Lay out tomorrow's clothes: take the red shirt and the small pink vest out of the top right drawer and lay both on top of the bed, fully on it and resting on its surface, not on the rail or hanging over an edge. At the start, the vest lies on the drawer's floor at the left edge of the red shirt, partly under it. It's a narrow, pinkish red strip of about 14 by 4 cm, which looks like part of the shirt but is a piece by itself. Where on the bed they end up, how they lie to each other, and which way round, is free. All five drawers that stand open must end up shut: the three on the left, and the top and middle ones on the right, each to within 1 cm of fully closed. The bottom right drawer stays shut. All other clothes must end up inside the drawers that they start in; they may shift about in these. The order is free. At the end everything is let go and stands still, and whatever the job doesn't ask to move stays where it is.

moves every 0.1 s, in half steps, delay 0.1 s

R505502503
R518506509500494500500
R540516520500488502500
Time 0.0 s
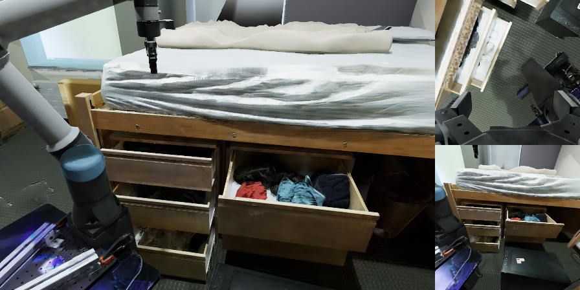C529 R445556482499600499527500404085

R568528532501480504500
R598542543503472506500
R626558553503464506500
R651574559505458507500
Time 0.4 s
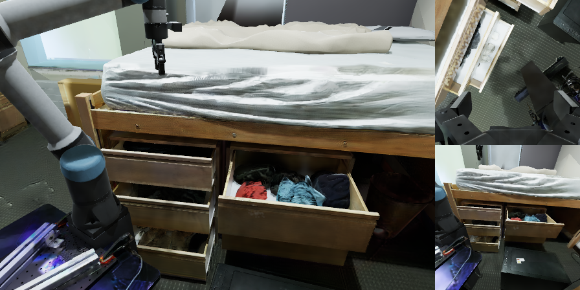C529 R452558486498600500534500406085

R674592561505450507500
R694612562507446507500
R710632557509440509500
R665608542507454507500
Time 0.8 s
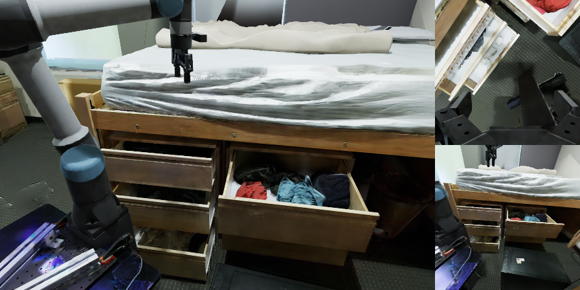C529 R472568493495600501551504414085

R670624535509450507500
R677640528509448507500
R692666522511442506500
R654636514509454505500
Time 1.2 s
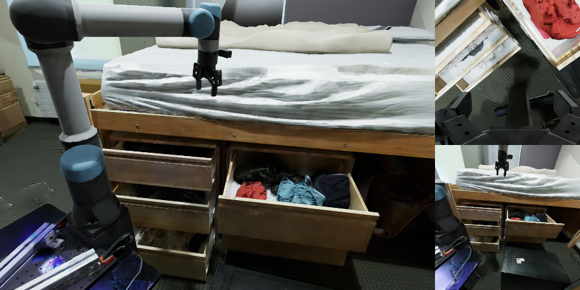C529 R493583498492600503568508427085

R657654507511450504500
R658668499513448504500
R665690492515444504500
R630654489511456502500
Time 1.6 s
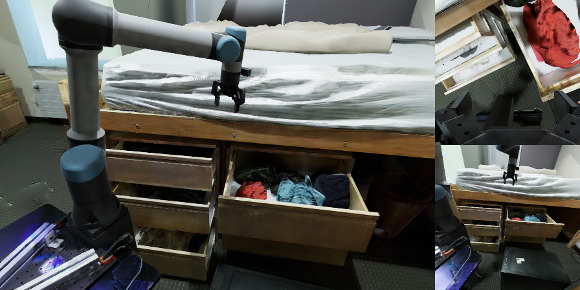C529 R513601500489599506582512444085

R627664482512454502500
R618668477512456500500
R617678471512454500500
R610682466514454500500
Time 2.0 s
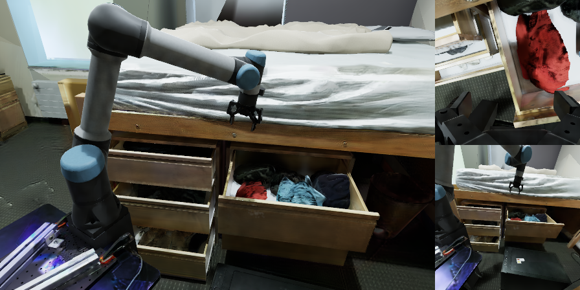C529 R529621498487599509591515462085

R598674466512456500500
R582656467512462500500
R562630470510468500500
R545596477506478501500
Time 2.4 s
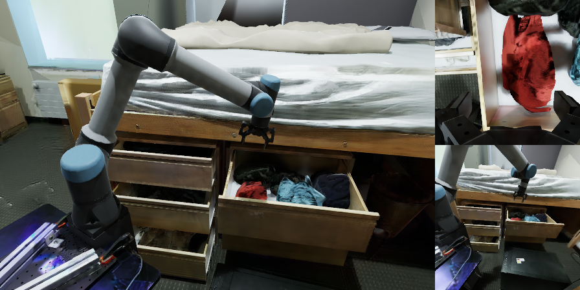C529 R541641494486598511597516480085

R528564483504486501500
R515538490502492502500
R507522495
R502512498
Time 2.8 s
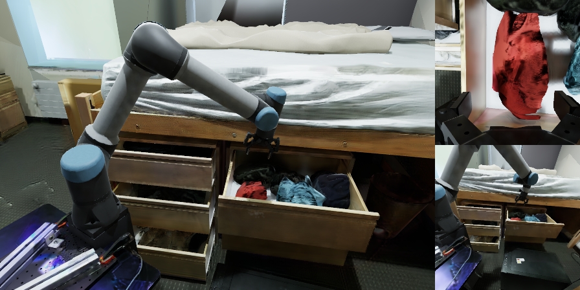C529 R546650492485598512598517488085

R500508498
R500506498
R500504498
hold
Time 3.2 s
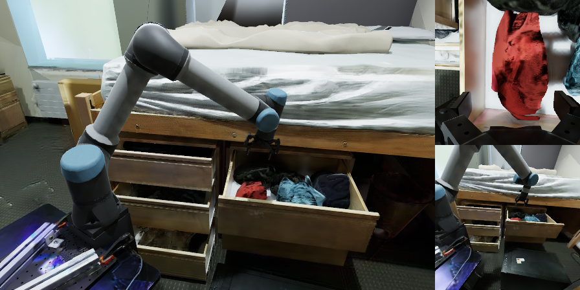C529 R546651492484598512598517488085

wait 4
R506520497497498496500
R522568486494492489500
R540628473487486480500
R549678462481480473500
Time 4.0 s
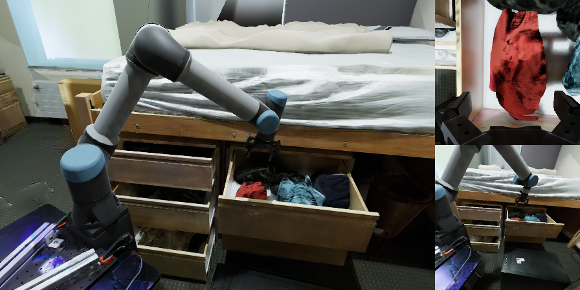C529 R547654491486598512598516489085

R547698454479478471500
R536674460480482475500
R522626470485486482500
R511578482490492489500
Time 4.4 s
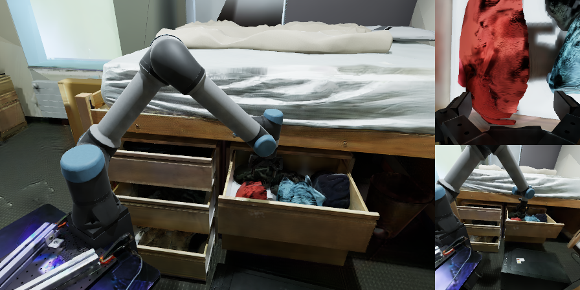C529 R553674486496600503600504496085

R503542491495494495500
R499522496
R496512499
R496506501
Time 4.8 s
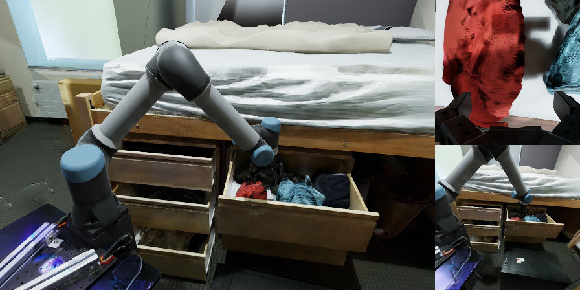C529 R555681484500600500600500499085

R496504501
R496502501
hold
hold
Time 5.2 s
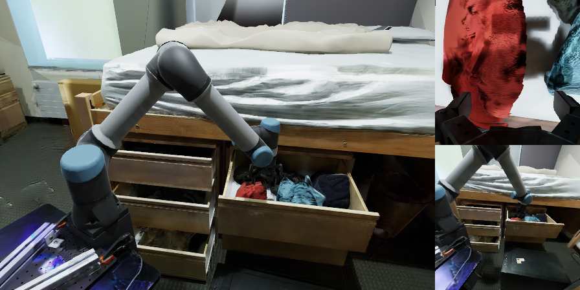C529 R554682484500600500600500500085

hold
hold
hold
R502508502500502500460
R502516502500502500460
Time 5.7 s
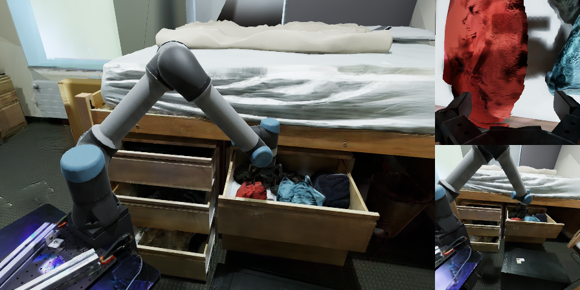C529 R554682484499600500600501500085

R502524502500502500460
R504526501
R504526501500500498460
R504526501500500498474
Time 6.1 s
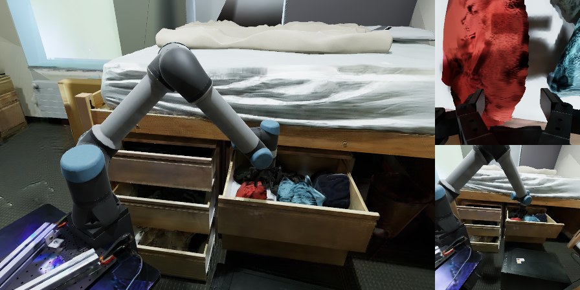C529 R554685485499600500600501499052

R504526501500500498487
R504524501500500500487
R502524502
R502522502
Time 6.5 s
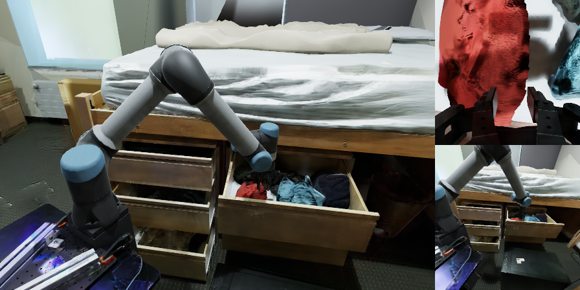C529 R554688485500600500600500499033

R504520501
R504518501
R504514501
R504512501
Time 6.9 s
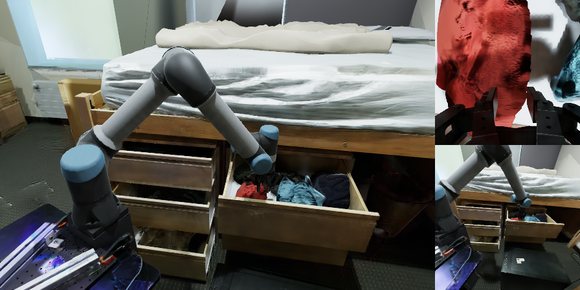C529 R554690485499600500600501499032

R504510501
R504510501
R504510501
R504510501
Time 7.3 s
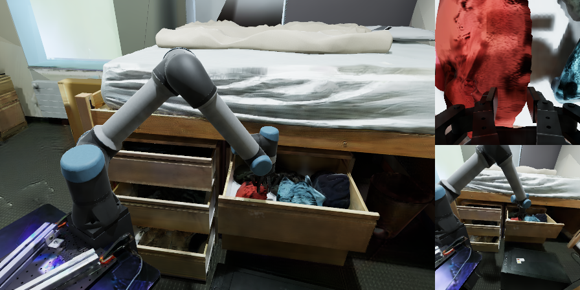C529 R554692485499600500600501499032

R504510501
R504508501
R504508501
R504508501
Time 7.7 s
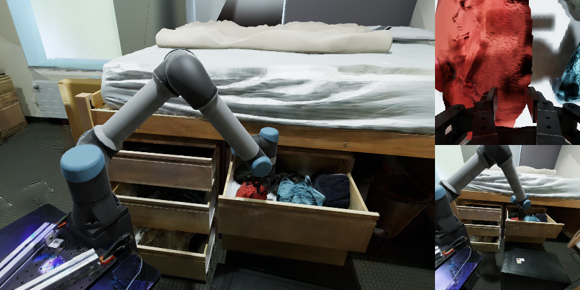C529 R554693485499600500600501499032

R504508501
R504508501
R504508501
R502508502
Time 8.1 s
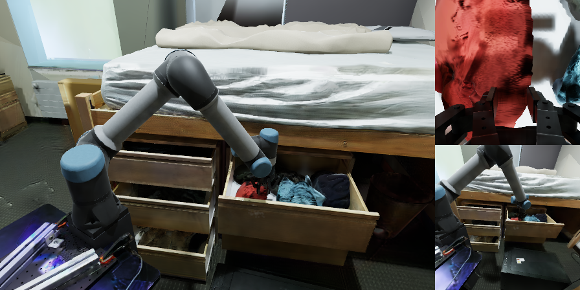C529 R554694485499600500600501499032

R502508502
R502506502500500498468
R504504501500500498468
R502502500500500498468
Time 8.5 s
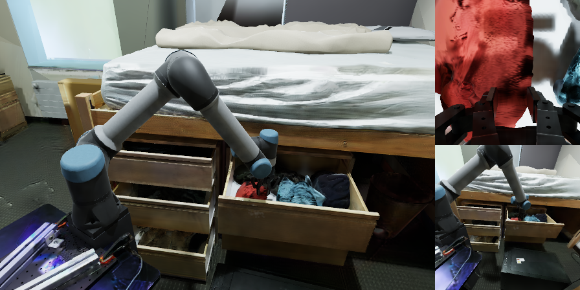C529 R554695485499600500600501499032

hold
R502502500500500500479
R500502500500500500486
R500502500500500500488
